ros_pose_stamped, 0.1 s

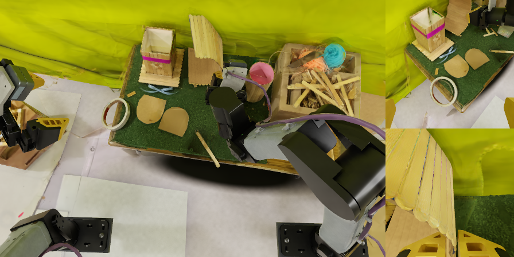R 415 -68 51, 94 8 -32, 2 -98 -18, 5. L 249 268 247, 49 -64 -59, -79 -61 1, 93. Camera 61 -14 710, 29 3 -96, 2 -100 -2
right_pose: {position: {x: 0.4146, y: -0.0683, z: 0.0509}, orientation: {x: -0.811, y: 0.045, z: -0.578, w: 0.080}}
right_gripper: {position: 0.0053}
left_pose: {position: {x: 0.2494, y: 0.2684, z: 0.2469}, orientation: {x: 0.802, y: -0.389, z: 0.406, w: 0.203}}
left_gripper: {position: 0.0927}

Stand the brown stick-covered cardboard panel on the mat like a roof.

right_pose: {position: {x: 0.3896, y: -0.0721, z: 0.1035}, orientation: {x: -0.800, y: 0.009, z: -0.596, w: 0.065}}
right_gripper: {position: 0.0008}
left_pose: {position: {x: 0.2497, y: 0.2686, z: 0.2470}, orientation: {x: 0.801, y: -0.390, z: 0.406, w: 0.203}}
left_gripper: {position: 0.0928}
